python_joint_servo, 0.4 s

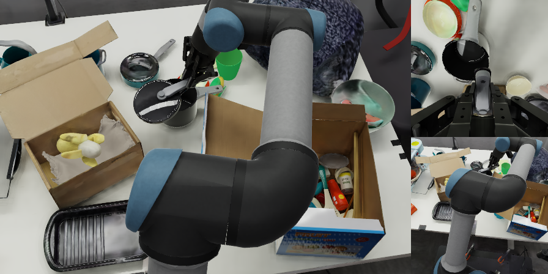R joints -196 -54 61 -86 -70 51, 729 16 191, -7 38 -92, -94 -34 -7, 17. Camera 3 67 1052, 54 -7 -84, -12 -99 0
arm.servo_j([-3.423, -0.938, 1.060, -1.507, -1.225, 0.892])
arm.gripper.move(0.017)

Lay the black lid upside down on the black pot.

arm.servo_j([-3.554, -0.905, 1.193, -1.702, -0.997, 1.289])
arm.gripper.move(0.000)
